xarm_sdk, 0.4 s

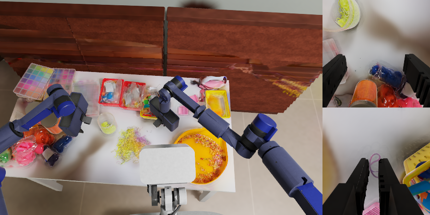R 558 -15 70, 0 1 -100, 76 64 1, 8. L 510 330 202, -1 -4 -100, -98 22 0, 50. Camera 79 13 1216, 44 -1 -90, -4 -100 0
right.set_servo_cartesian([558.0, -14.6, 69.7, 179.6, -0.1, 130.2])
right.set_gripper_position(84)
left.set_servo_cartesian([509.7, 330.1, 201.7, 179.9, -2.3, -102.8])
left.set_gripper_position(513)

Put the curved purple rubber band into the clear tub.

right.set_servo_cartesian([582.9, -90.9, 120.5, 180.5, 0.2, 125.7])
right.set_gripper_position(0)
left.set_servo_cartesian([509.7, 330.1, 201.8, 179.9, -2.3, -102.8])
left.set_gripper_position(518)
